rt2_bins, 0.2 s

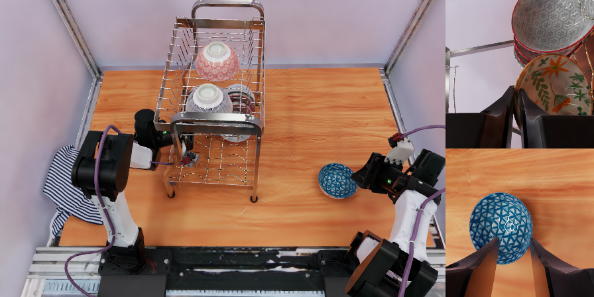R 224 -338 106, 73 26 -63, 4 -94 -34, 35. L 408 125 151, 37 -92 -10, 7 14 -99, 7. Camera -189 30 962, 51 3 -86, 1 -100 -3

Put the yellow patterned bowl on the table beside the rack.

0 128 128 128 128 128 128 148 128 128 128 128 128 128 255
